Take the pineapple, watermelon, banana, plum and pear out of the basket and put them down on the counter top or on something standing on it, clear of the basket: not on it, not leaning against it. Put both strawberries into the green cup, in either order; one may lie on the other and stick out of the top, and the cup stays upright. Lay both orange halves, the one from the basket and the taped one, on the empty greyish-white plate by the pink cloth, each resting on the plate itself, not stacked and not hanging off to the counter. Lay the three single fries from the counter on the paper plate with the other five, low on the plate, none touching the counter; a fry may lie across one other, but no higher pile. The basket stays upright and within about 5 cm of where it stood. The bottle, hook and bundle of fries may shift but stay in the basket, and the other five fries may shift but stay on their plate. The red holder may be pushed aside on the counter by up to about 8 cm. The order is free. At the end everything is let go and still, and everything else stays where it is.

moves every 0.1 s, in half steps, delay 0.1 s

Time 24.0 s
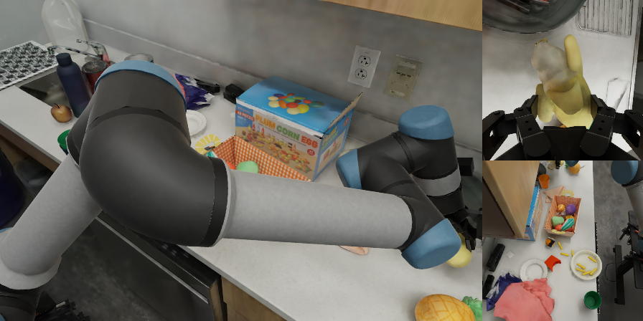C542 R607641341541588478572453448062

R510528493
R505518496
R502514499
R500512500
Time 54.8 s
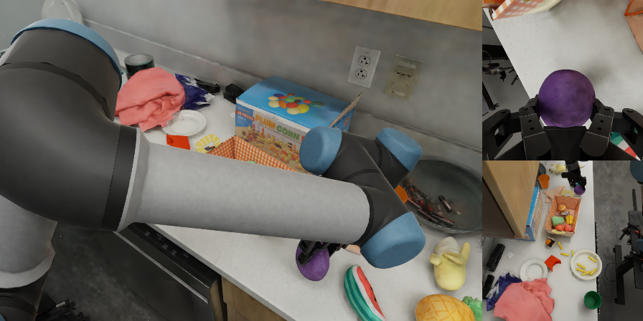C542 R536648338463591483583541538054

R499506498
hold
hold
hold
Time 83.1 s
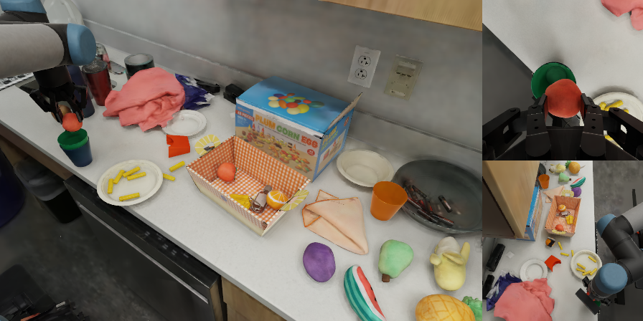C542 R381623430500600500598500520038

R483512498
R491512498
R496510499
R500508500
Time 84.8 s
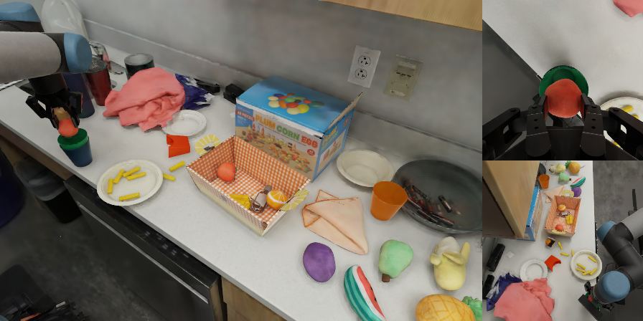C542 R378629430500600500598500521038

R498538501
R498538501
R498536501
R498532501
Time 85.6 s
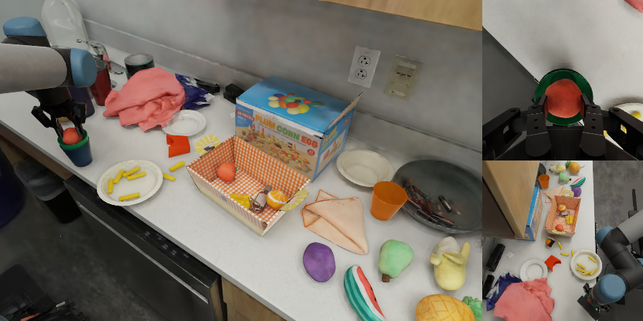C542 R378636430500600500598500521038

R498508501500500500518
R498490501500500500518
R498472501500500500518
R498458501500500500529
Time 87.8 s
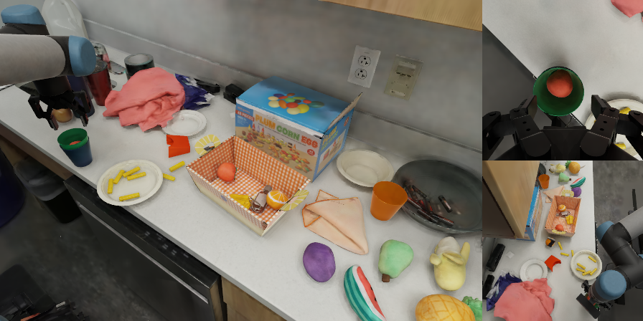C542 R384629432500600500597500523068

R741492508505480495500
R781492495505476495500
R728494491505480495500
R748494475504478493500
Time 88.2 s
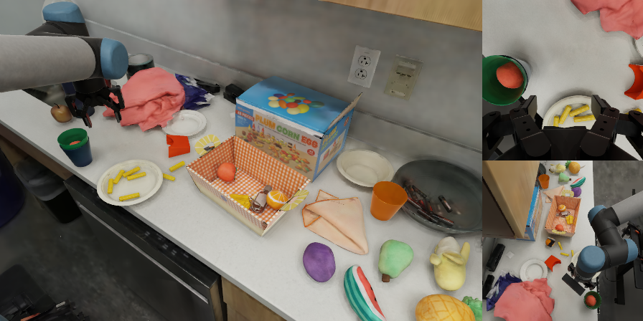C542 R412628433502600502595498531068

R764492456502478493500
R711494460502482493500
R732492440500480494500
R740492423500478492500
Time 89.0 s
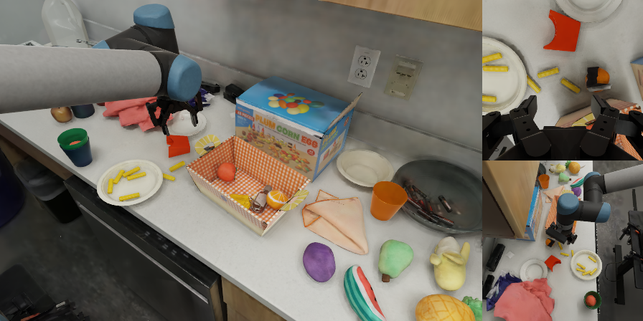C542 R464625420507600504588492546068

R671494405498484492500
R632496422498488494500
R589498446499492496500
R553500467
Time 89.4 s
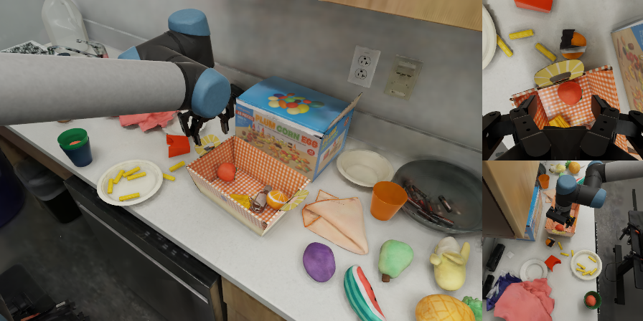C542 R483624410509599504585490552068

R528502482
R514502490
R507504494
R503504495
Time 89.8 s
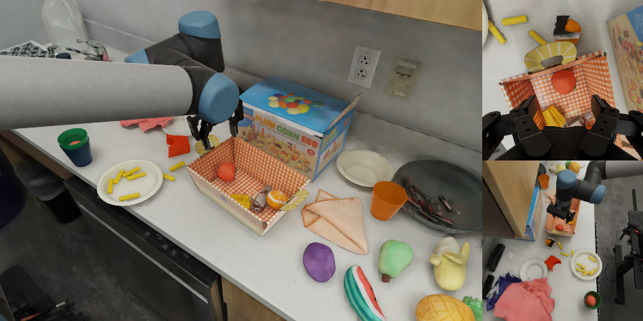C542 R486624408510599504584490553068

R501502498
hold
hold
hold
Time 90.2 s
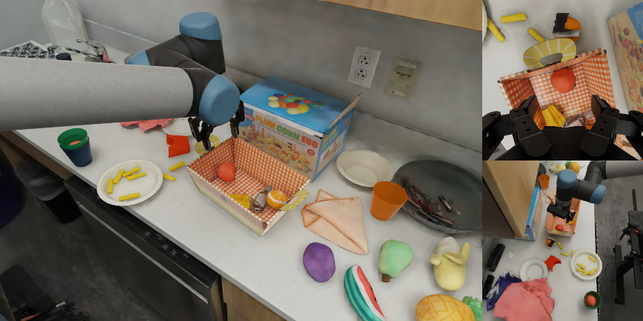C542 R487625408510599504584490553068

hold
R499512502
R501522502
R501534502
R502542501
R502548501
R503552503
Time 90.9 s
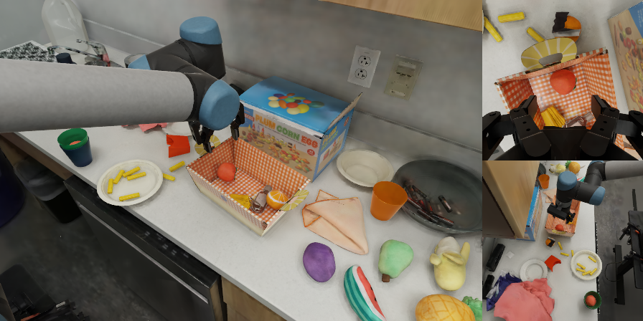C542 R487628408510599504584489553068

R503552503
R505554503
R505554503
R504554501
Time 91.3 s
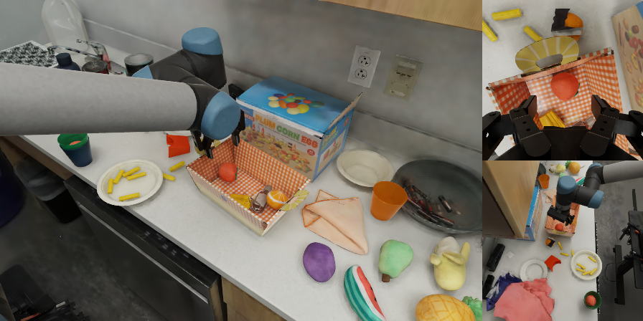C542 R487633408510599504584489553068

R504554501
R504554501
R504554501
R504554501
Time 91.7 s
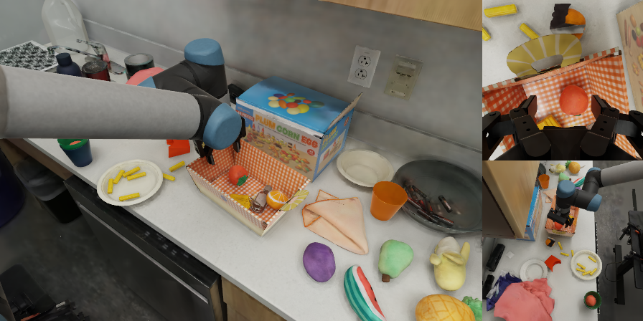C542 R488639409510599504584489553068

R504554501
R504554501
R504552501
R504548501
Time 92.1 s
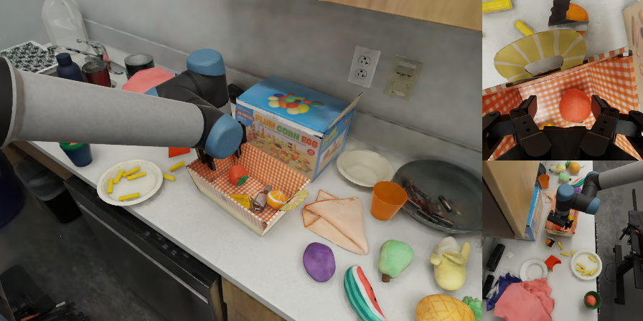C542 R488644409510599504584489553068

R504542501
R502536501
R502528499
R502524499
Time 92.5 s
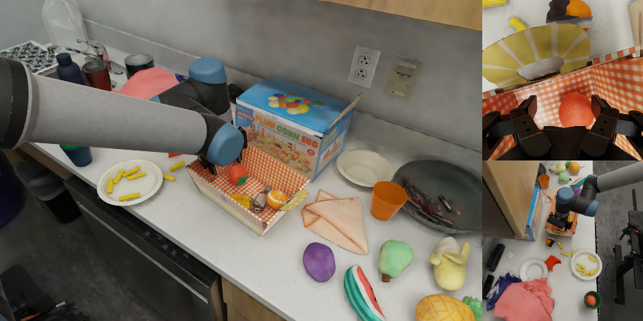C542 R489648409510599504584489553068

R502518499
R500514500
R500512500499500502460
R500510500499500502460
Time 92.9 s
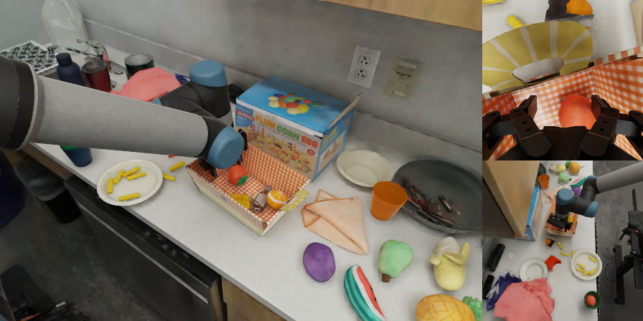C542 R489650409510599504584489553068

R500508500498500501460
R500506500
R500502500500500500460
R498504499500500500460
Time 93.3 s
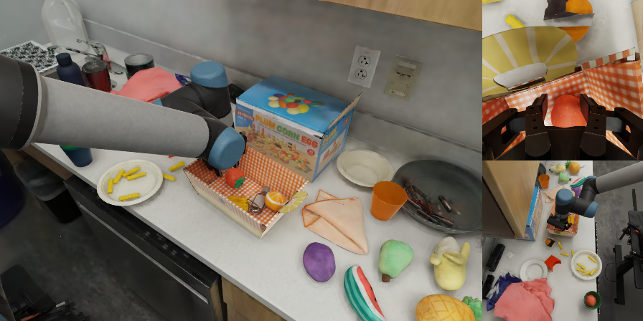C542 R489650409510599504584489553028

R498502499500500500472
R498502499500500500472
R498500501500500500481
R500500500500500500494
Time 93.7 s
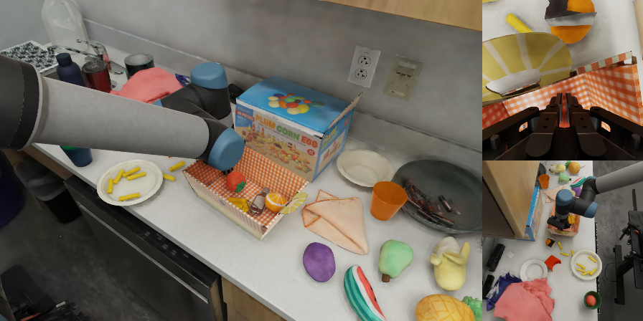C542 R489651409510599504584490553002

hold
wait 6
R501482502
R501466502
R500428500
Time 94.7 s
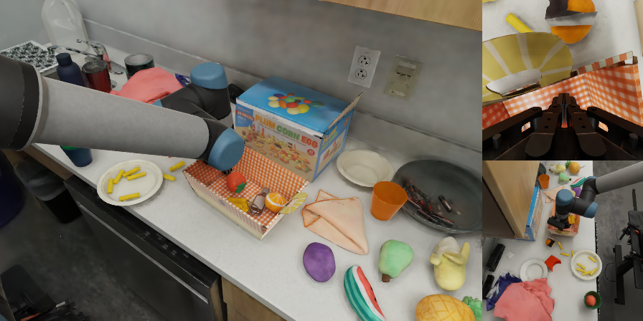C542 R489650409510599504584490553002

R500396500
R500364500
R500344500
R486342502499502504499
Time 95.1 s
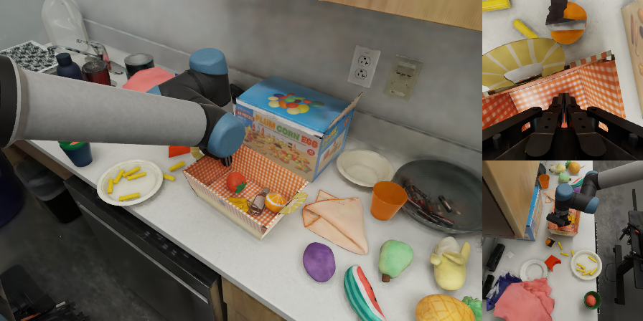C542 R489639409510599504584490553002

R470346504497504511499
R462374506495506514499
R456400506494506516499
R466432505495504512499
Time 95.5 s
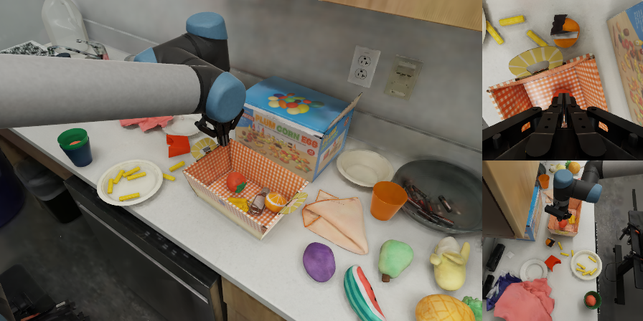C542 R486622409505600502586494551002

R476456503498502507499
R486472502
R492482500
R494488502
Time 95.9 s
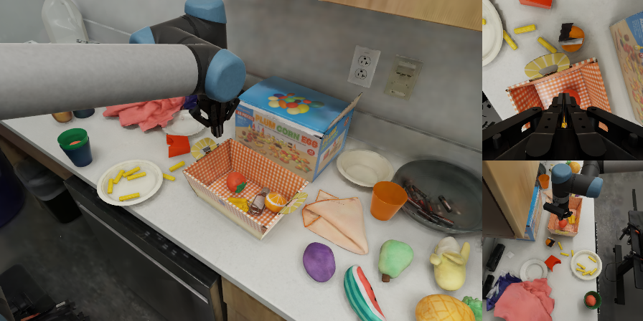C542 R484618410502600501586498550002

R496490501
R496492501
R498494501
hold
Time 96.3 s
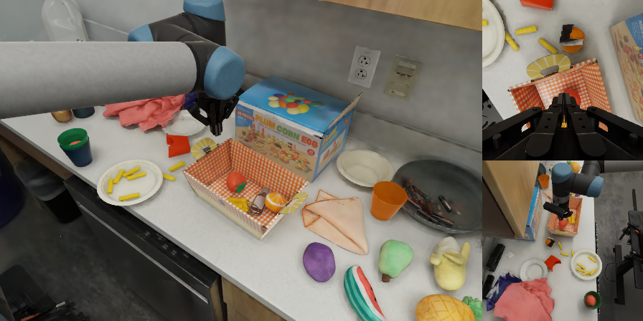C542 R483617410502600501586497551002

hold
hold
hold
hold
R505508495500498500540
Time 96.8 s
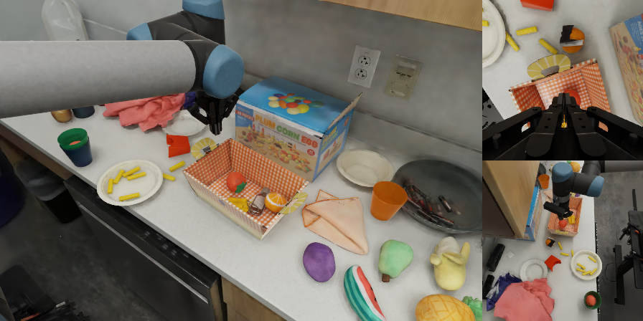C542 R483617410502600501586497551002

R509516489502496499540
R514522482501492498540
R519528478501492498540
R520530476503490497540
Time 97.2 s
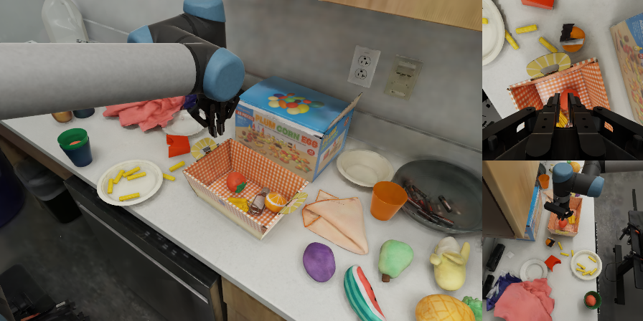C542 R484618409503600502585497552027

R522532473503490495540
R522532473503488495527
R522532473503490495527
R517526479503492497519
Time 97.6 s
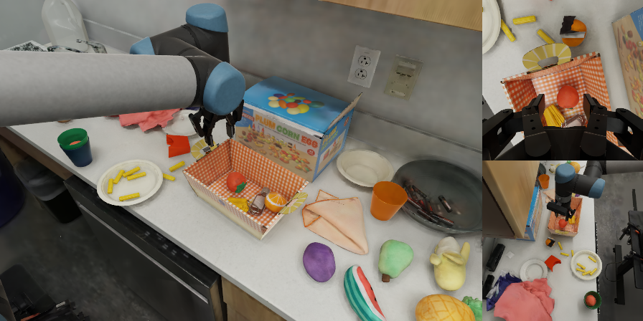C542 R486622406504600503583495556062

R517524479501492498506
R516522481501492498500
R514520482501492498500
R514520482501494498500
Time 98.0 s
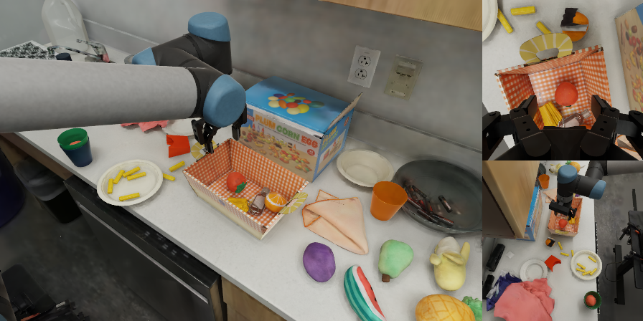C542 R488624404505600504581494559068

R514520484501494498500
R512520484501494498500
R512518484501494498500
R509514489
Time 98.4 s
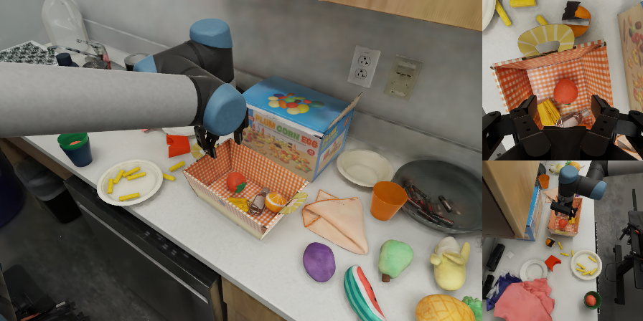C542 R490626402506600504579492561068

R508512490
R508512490502496499500
R508512490
R508512490
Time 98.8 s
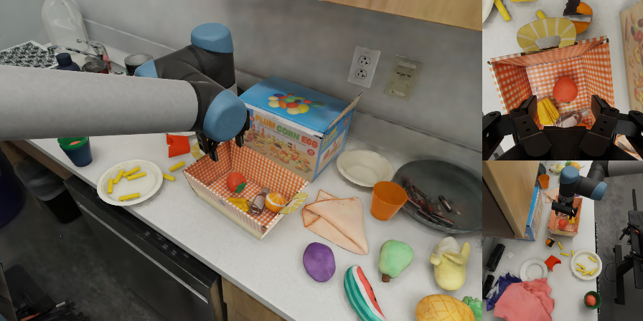C542 R490628401506600505578492562068

R508512490501498498500
R508510492
R506510492501498498500
R504508493
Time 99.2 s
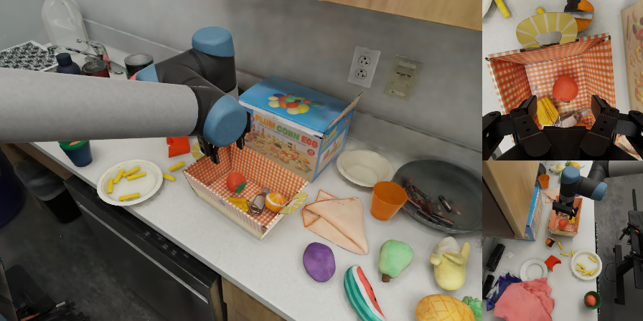C542 R491629400507600506577491563068

R504508493
R504506493
R506506492500498500500
R506508492
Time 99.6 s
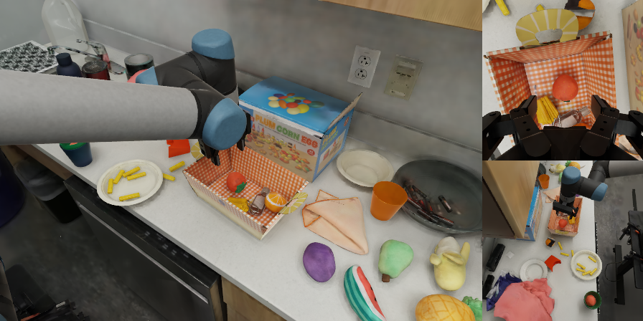C542 R491629400507600506577491563068

R506508492502498499500
R506508492
R504510493501498498500
R504508493
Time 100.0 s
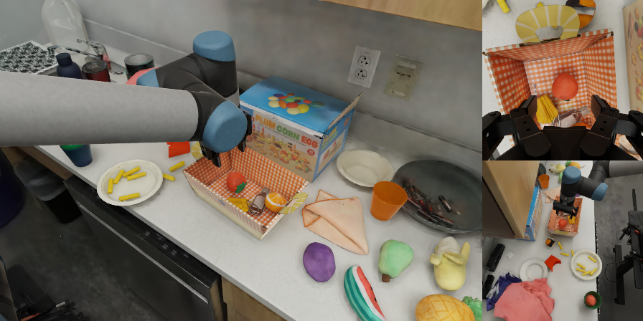C542 R492630399507600507576490564068

R505508495
R505508495499498498500
R505506495
R505506495
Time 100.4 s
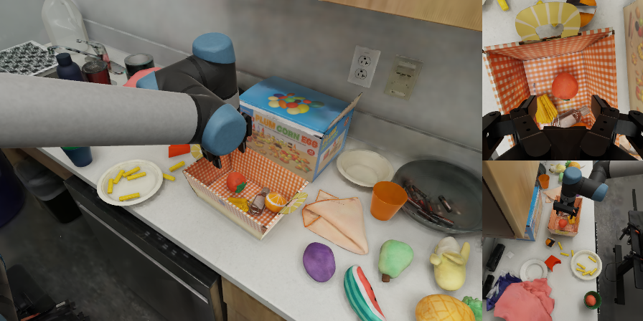C542 R492630399508599507575490565068

R503506495
R503504495
R503504497
R501504498
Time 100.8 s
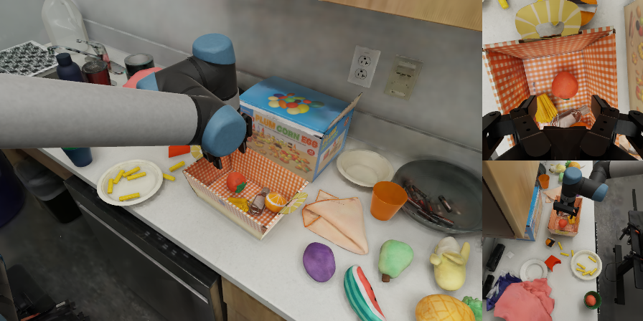C542 R492631398508599507575489565068

hold
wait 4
R501510498505500496500
R504518493510500491500
R506528492513500486500
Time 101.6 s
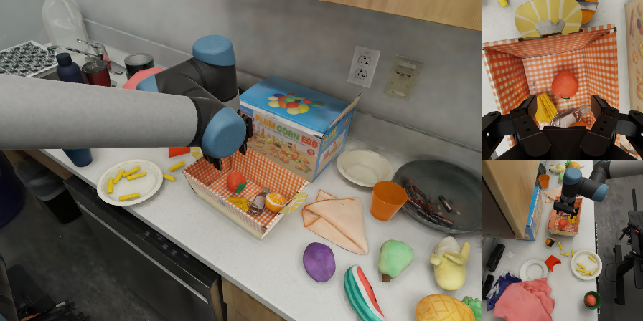C542 R493632398509599507575488565068

R506532492514500484500
R507534494511500487500
R506536498508500492500
R506536500505498495500
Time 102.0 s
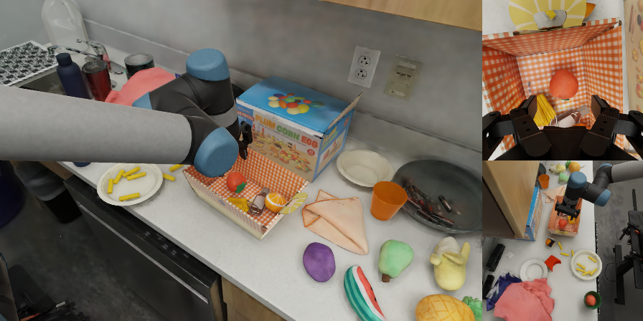C542 R494636397515598512574481564068

R507538504
R505540505
R506542507
R506542507
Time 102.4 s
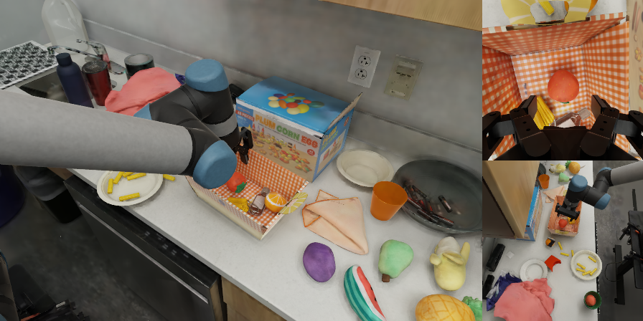C542 R494641397516598513574479564068

R506542507
R506542507
R506542507
R506540507
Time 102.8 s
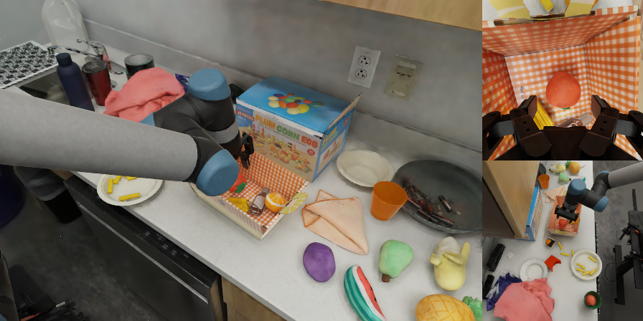C542 R495646398516598513574479564068

R506538507
R504532505
R504526505
R501520504
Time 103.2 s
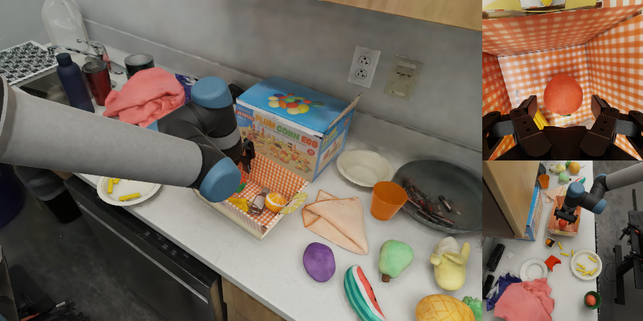C542 R496650398516598513574479564068

R501516504
R501512502
R501508502
R499504502501500502460
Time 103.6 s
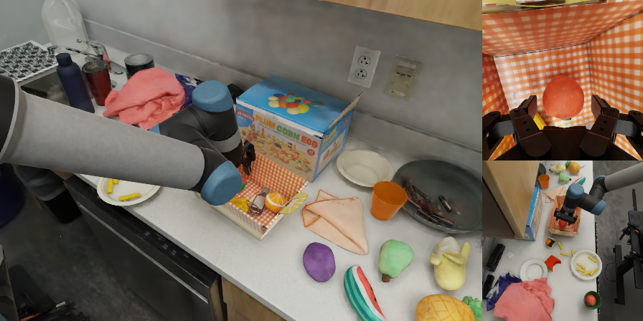C542 R496652399516598513574479564068

R499502502501500502460
R499502502500500500460
hold
R500500500500500500460
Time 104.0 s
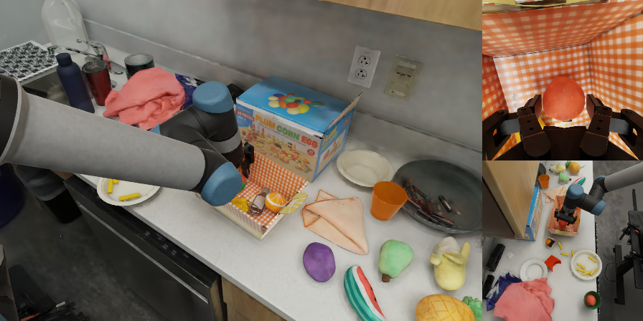C542 R496652399516598513574480564042

R500500500500500500460
R500498500500500500460
R500498500500500500460
hold
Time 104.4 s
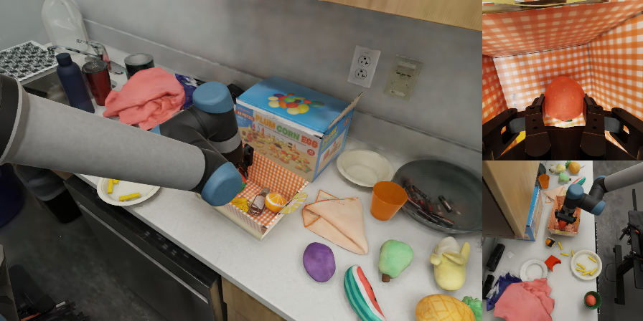C542 R496652399515598513574480564042

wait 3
R500482500
R500466500
R501430502
R501398502
R501368502
R500348500
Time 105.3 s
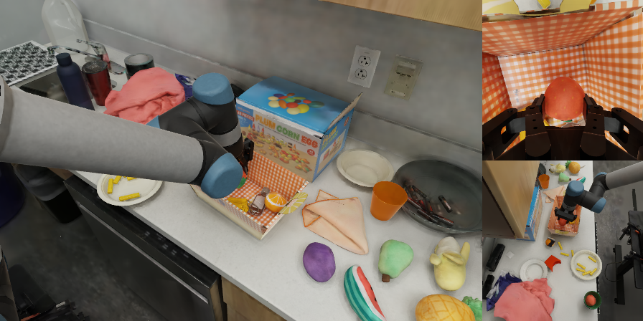C542 R496644399515598513574480564042

R487346504499504502490
R472350506495508505490
R463378508494512508490
R459404509494512510490
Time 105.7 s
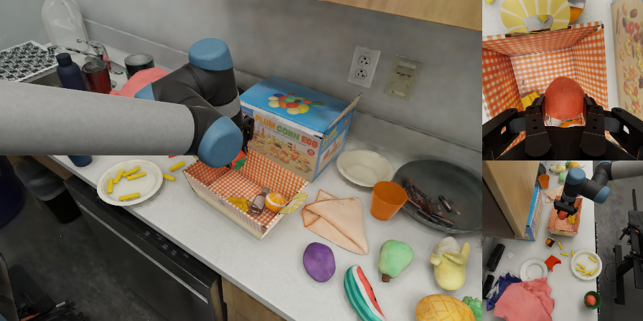C542 R495627399514598512575482563042

R469436507496510507490
R478460504497506505490
R488476503
R494486502
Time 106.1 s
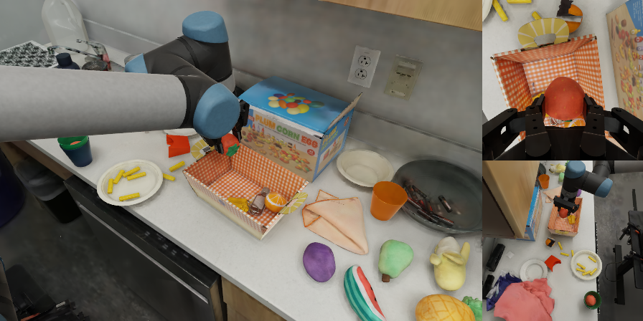C542 R491620400511599509578486560042

R498492501
R498494501
R500496500
hold
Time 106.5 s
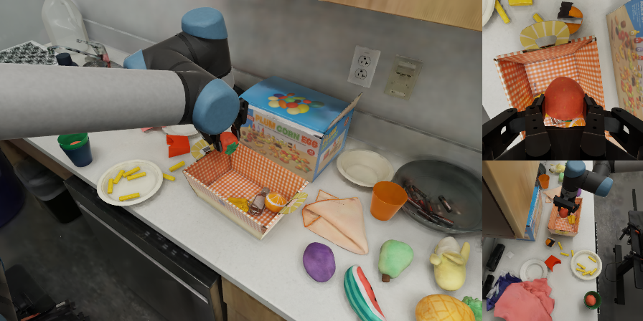C542 R491619400511599509579486560042

hold
R490500507
R462502529501502502490
R420506557499504504490
R367510591500506508490
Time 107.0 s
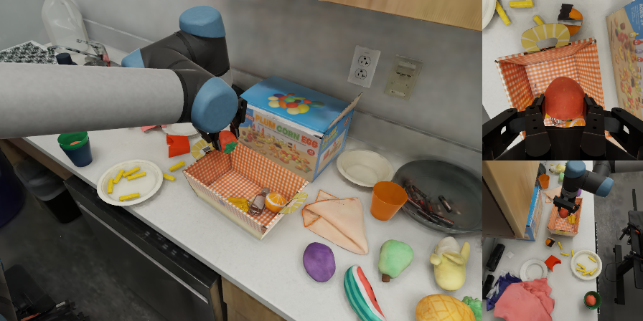C542 R488618402511599509579486560042

R311514619499508511490
R257520636497508513490
R297518608497506511490
R261520605495508512490
